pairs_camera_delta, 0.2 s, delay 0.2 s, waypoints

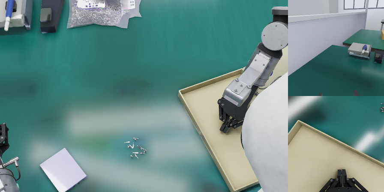R 198 79 960, -36 82 44, -77 -53 36, 1. L -341 78 806, -52 -52 68, 84 -44 30, 70. Camera 862, 0 -54 -84

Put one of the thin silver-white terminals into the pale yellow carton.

R: position x=-2 y=-1 z=-1 rotation rx=+0.4 ry=-0.5 rz=+0.1 grip=-1
